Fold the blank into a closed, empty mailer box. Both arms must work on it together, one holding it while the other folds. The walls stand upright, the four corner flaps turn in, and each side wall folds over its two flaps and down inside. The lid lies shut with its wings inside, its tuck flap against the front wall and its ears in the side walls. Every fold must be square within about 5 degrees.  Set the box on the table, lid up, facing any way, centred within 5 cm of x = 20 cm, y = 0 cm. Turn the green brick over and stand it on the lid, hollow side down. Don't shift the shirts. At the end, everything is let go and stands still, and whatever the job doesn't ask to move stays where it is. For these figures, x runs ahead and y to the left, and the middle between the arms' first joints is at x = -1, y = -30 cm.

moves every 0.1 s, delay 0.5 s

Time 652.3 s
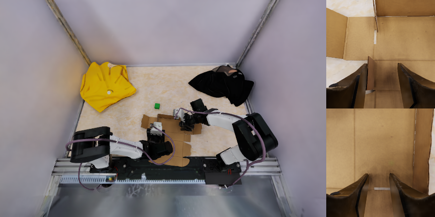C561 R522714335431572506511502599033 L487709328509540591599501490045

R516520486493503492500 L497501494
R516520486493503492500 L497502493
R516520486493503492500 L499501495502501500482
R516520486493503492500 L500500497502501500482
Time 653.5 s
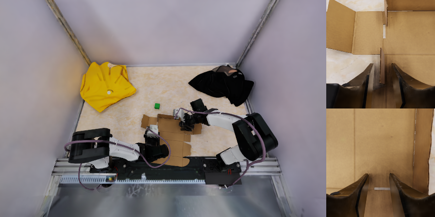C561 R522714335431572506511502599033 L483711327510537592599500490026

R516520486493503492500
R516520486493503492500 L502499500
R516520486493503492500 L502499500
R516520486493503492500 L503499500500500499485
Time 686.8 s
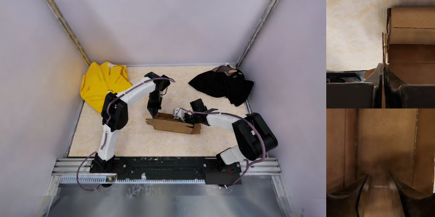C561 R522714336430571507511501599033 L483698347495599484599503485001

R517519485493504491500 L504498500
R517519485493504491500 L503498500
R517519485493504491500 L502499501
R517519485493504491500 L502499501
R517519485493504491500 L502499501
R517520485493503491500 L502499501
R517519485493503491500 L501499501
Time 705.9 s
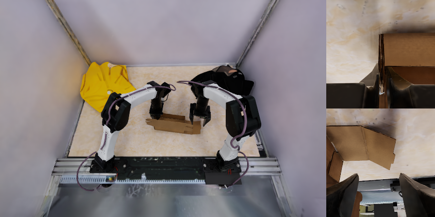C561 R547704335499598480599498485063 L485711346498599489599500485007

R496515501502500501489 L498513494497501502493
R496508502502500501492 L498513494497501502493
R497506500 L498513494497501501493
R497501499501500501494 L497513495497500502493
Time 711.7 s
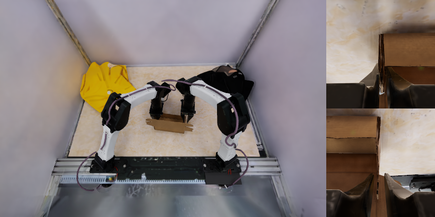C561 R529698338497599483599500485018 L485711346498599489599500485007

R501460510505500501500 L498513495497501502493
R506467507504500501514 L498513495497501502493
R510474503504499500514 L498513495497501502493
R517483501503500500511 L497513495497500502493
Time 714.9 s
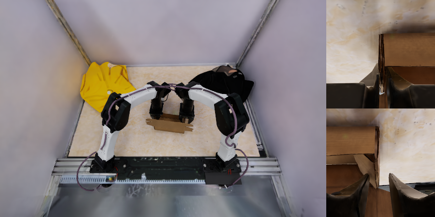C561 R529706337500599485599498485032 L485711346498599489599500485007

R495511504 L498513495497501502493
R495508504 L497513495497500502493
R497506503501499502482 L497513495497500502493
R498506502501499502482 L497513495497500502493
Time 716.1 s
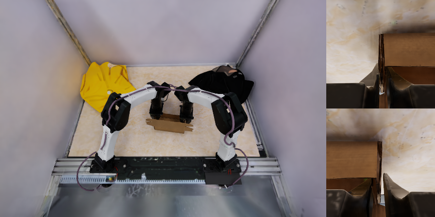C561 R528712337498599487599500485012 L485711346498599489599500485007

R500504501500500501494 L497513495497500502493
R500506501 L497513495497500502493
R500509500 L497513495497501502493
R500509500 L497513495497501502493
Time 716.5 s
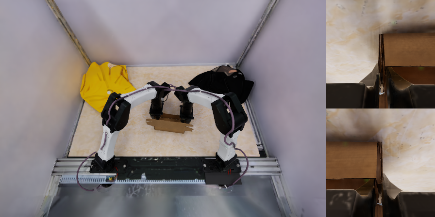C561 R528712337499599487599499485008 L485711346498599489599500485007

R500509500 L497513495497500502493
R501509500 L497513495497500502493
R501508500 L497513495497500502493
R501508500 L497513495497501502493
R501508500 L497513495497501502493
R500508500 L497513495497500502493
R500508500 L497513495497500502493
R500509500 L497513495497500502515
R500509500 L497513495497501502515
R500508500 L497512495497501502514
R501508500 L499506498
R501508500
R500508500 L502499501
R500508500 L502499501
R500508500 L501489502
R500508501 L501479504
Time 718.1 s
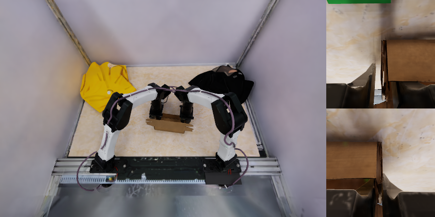C561 R528712337499599487599499485008 L484715345497599486599501485021

R500508500 L501469505
R500509501 L501461505
R500508501 L498459503
R500508501 L495458500
R500509500 L488459500501495501529
R500509500 L481460501504490501529
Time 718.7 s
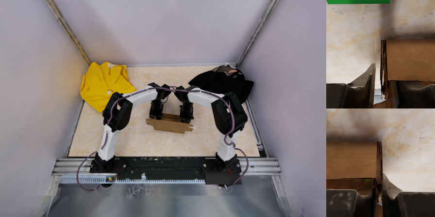C561 R528712337499599487599499485008 L485713346497599487599501485021

R500509500 L475461502506485501521
R500508500 L473456505509481501500
R501508500 L474460500511477500500
R501508500 L475467494512473501500
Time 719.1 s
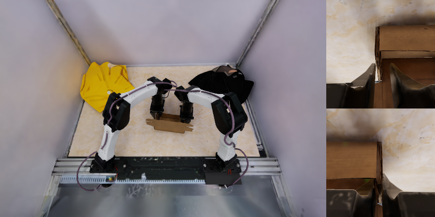C561 R528712337499599487599499485008 L487704348498599488599500484025

R500508500 L481478493509479501500
R500508500 L490484501508485500500
R500508500 L496490508507490499500
R500508501 L496495507505493500500
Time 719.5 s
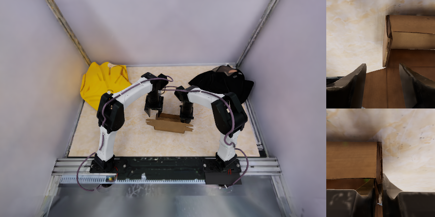C561 R528712337499599487599499485008 L482696349500600492600499495050

R500509500 L495494505504495500500
R500508501 L495493505504495500500
R500508501 L495492505504496500500
R500508500 L496493503503498500500
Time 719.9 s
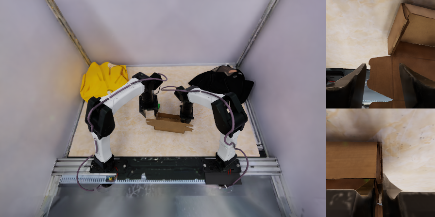C561 R528712337499599487599499485008 L478690346500600497600500510050

R500508500 L498495501
R500508501
R500509501
R500508501
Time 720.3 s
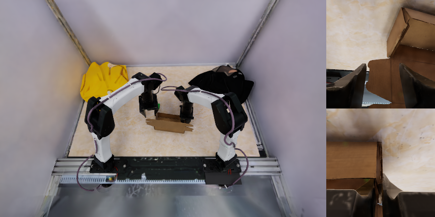C561 R528712337499599487599499485008 L477690347500600499599500514050

R500509501
R500508500
R500508500
R500508500 L497499493503490499511
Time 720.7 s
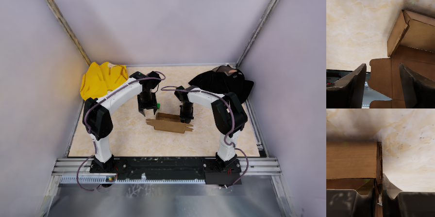C561 R528712337499599487599499485008 L476689348500600502599500516050

R500508500 L494498487506480497511
R500508500 L491495482509471496508
R500508500 L494489485513466494500
R500508501 L500491489512467494508
R500508501 L504498488508469495508
R500508501 L507504486504471495506
R500508501 L507506484502473496500
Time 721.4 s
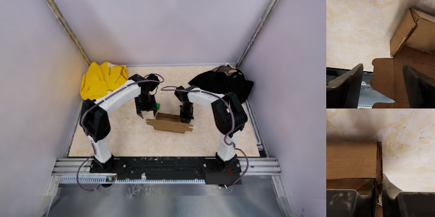C561 R528712337499599487599499485008 L474690344499600502597500525060

R500508500 L516504489502480496500
R500509501 L526500495502487497500
R500508501 L534500498502493498500
R500508500 L538501500501496499500
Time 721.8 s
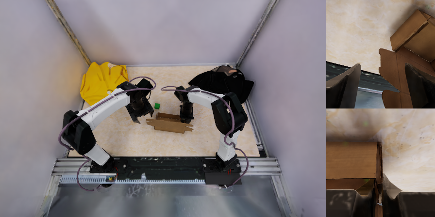C561 R528712337499599487599499485008 L471687338501599512585493552067

R500508500 L529500506501497500491
R500508501 L518500511501497500491
R500509501 L509499513501498500493
R500508501 L505499514
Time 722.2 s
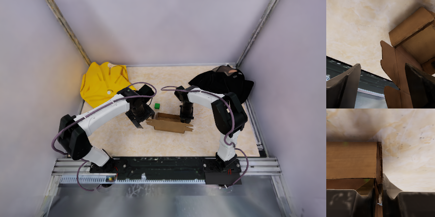C561 R528712337499599487599499485008 L473688333501599513575491566067

R500508500 L504500515501507502491
R500508500 L503501515500515504491
R500508501 L503501511500523505485
R500508501 L502502508500527506491
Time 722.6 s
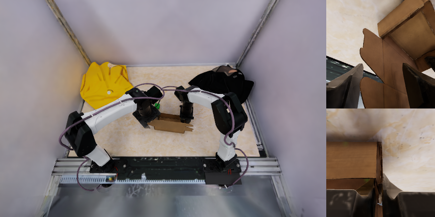C561 R528712337499599487599499485007 L482688333502599514573489567059

R500508501 L501502504500530507493
R500508501 L500502504500531507500
R500508501 L501502504500538508489
R500508501 L501502504500544509490
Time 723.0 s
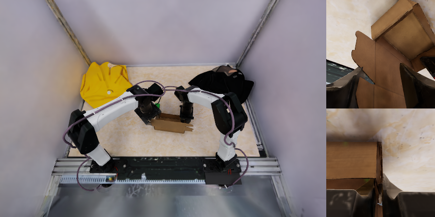C561 R528712337499599487599499485007 L483687337503599515576488564050

R500509501 L501502504501547509488
R500509501 L501502503501548509495
R500508501 L499502501500536508500
R500508500 L501502500500525506500
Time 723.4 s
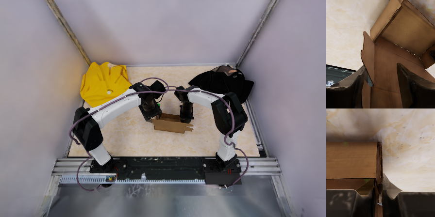C561 R528712337499599487599499485007 L484687338503599515590491543041

R500508500 L502506502493516505500
R500508500 L502510503487512504500
R500508500 L504513505481510504500
R500508500 L502515502477509504500
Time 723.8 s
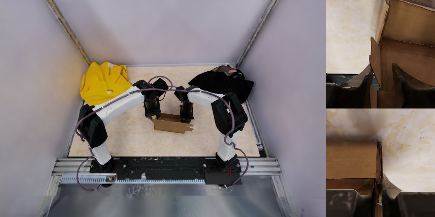C561 R528712337499599487599499485007 L484686340503599515600496507029

R500508501 L500513500475508503500
R500508501 L500511497474508503500
R500508501 L499507493479507501500
R500508501 L499504489485506501500
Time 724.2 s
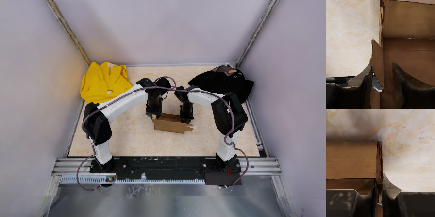C561 R528712337499599487599499485007 L485687342501599511600500491029

R500508501 L497500486489504500500
R500508501 L500498489493503499500
R500508501 L501499492494503499500
R500508500 L502499494495502499500
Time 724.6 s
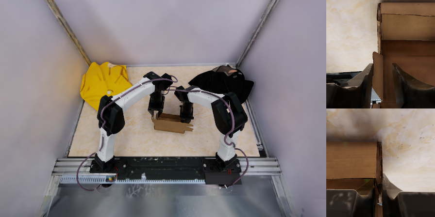C561 R528712337499599487599499485007 L486692346498600493599502486029

R500508501 L502500495496502499500
R500508501 L502501497497501499500
R500508501 L501503498
R500508500 L500503499
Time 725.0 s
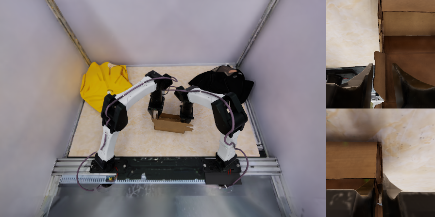C561 R528712337499599487599499485007 L485693345496599486599502484029

R500508500
R500508501
R500508501
R500508501
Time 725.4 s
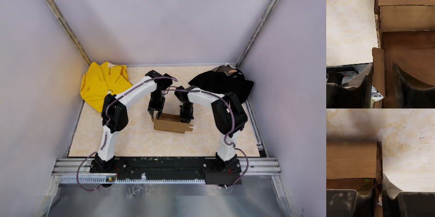C561 R528712337499599487599499485007 L486692343497598483598500482029

R500508501 L501499501501500500495
R500508501 L502499502501500500495
R500508500 L502499502501500500486
R500508501 L501499502501500500489
R500508501 L501500501500500501492
R500508501
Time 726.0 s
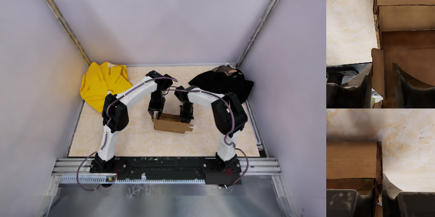C561 R528712337499599487599499485007 L486692343497598481598500482028

R500508501
R500508501
R500508501 L499499499500500501486
R500508501 L499499499501500500486
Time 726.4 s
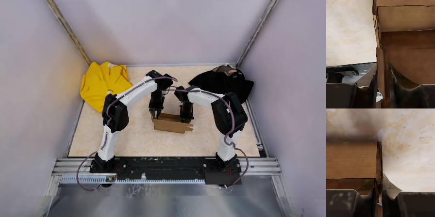C561 R528712337499599487599499485007 L486692343497598482598499482015

R500508501 L500500500501500500492
R500508501
R500509500
R500508501
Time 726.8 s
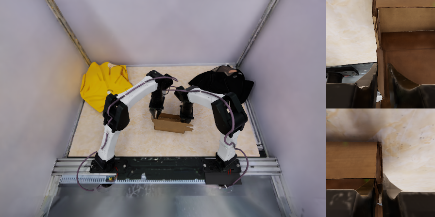C561 R528712337499599487599499485007 L486692344497598481598500482011

R500508501 L500500500501500500523
R500508500 L499500500501500500523
R500508501 L499500500501500500520
R500509501
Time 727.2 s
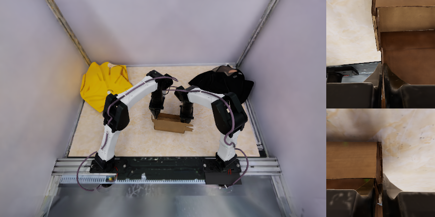C561 R528712337499599487599499485007 L486692343497598481598499482002

R500509501 L501498501
R500508501 L501497502
R500508500 L501497501
R500508500 L499487501504499499511
R500508501 L498478500507498499511
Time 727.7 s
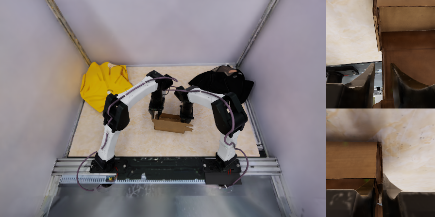C561 R528712337499599487599499485007 L486693343496598480598500482023

R500508501 L496469500510497498508
R500508501 L494465500512496498500
R500508501 L494467493518496498500
R500508501 L494472488524497498500
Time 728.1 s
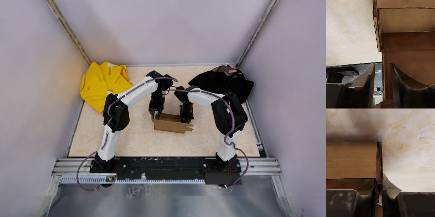C561 R528712337499599487599499485007 L486693343496598481598500482025

R500509501 L496483483521498499500
R500509501 L501490486518498498500
R500508501 L505498498512497498500
R500508500 L505507504506497500500
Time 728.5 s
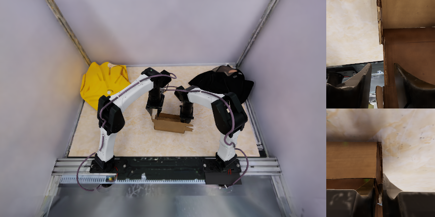C561 R528712337499599487599499485007 L485684344500600492599499484033

R500508500 L505507508503497500500
R500508501 L504505508502498500500
R500508501 L503505506
R500508501 L503505505
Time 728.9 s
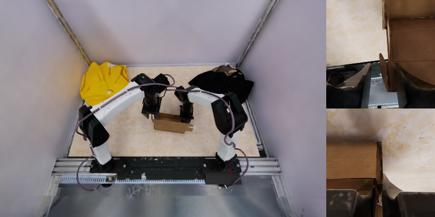C561 R528712337499599487599499485007 L482676336502600510598500483033

R500508501 L502505504
R500508501 L502505503
R500508501 L501505502
R500508501 L501505501
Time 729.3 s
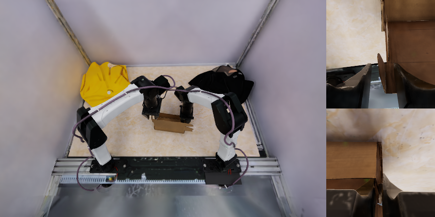C561 R528712337499599487599499485007 L483677336502599513599500484033

R500508501 L500503501
R500508501
R500508501
R500508501
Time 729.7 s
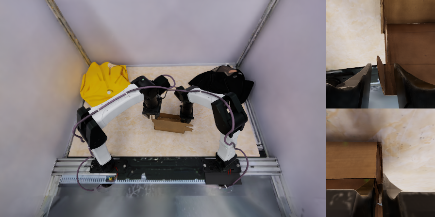C561 R528712337499599487599499485007 L483677337502599514599500485033

R500508501 L500499500500500500490
R500508501 L500499500500500500490
R500508501 L500499500500500500482
R500508501 L500499500500500500489
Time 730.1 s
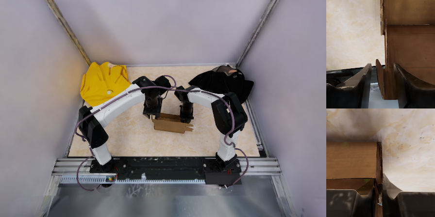C561 R528712337499599487599499485007 L483678337501599514599501485033

R500508501 L500499500500500500492
R500508501
R500508501
R500508501
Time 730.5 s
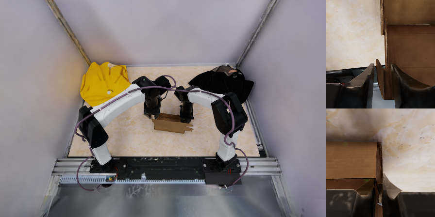C561 R528712337499599487599499485007 L483678337501599514599501485023

R500508501 L500499500500500500486
R500508501 L500499500500500500486
R500508501 L500499500500500500492
R500508501
R500508501
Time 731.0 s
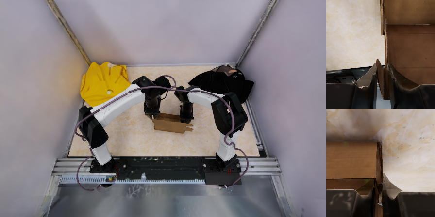C561 R528712337499599487599499485007 L483678337501599514599501485014

R500508501
R500508501 L500499500500500500524
R500508501 L500499500500500500524
R500508501 L500500500500500500521
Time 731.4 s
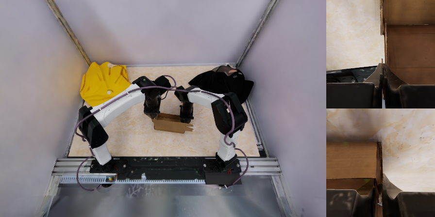C561 R528712337499599487599499485007 L483678337501599514599501485000

R500508501
R500508501
R500508501
R500508501
R500508501
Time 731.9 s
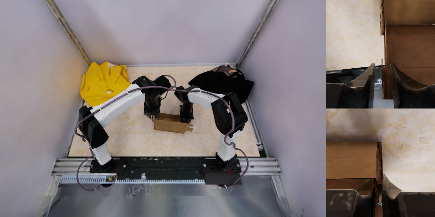C561 R528712337499599487599499485007 L484678337502599514599501485022

R500508501
R500508501
R500508501
R500508501
R500508501
R500508501
R500508501
R500508501 L501500510
R500508501 L502499520
R500508501 L504498530
R500508501 L504496534
R500508501 L503508527493502500506
R500508501 L502520519484503502506
R500508501 L502532512476503502505
R500508501 L503538507472503502500
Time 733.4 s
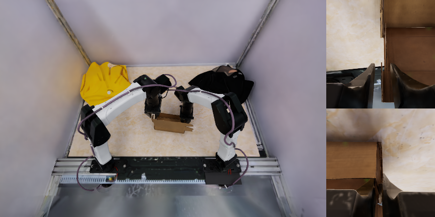C561 R528712337499599487599499485007 L484679340501599513599501486023

R500508501 L501534496478503500500
R500508501 L500526488485503498500
R500508501 L500519483491503497500
R500508501 L503519486495503496500
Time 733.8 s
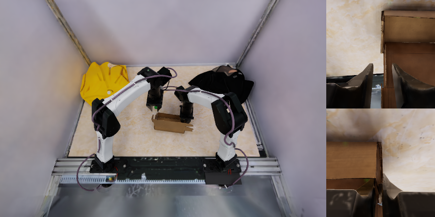C561 R528712337499599487599499485007 L486682351499600509599502488029

R500508501 L506518493499503494500
R500508501 L508516496501502494500
R500508501 L509514498502502493500
R500508501 L510512498503502493500
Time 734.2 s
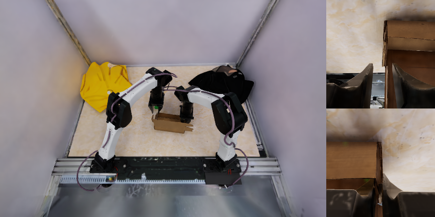C561 R528712337499599487599499485007 L485696353493599488599505488029

R500508501 L509513497503502493500
R500508501 L509513497503502493500
R500508501 L510504499503502493500
R500508501 L511497501504502493500
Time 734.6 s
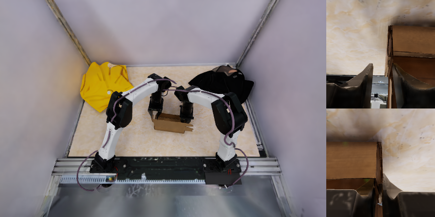C561 R528712337499599487599499485007 L483705350491598483599507487029

R500508501 L510495503504502493485
R500508501 L510494504504502494485
R500508501 L509494503504502494488
R500508501 L506494503504502496500
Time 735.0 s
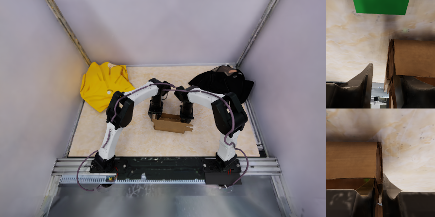C561 R528712337499599487599499485007 L482712348491598481599506487029

R500508501 L505493503503502496500
R500508501 L504493503502501497500
R500508501 L502494501
R500508501 L501496498500501499485
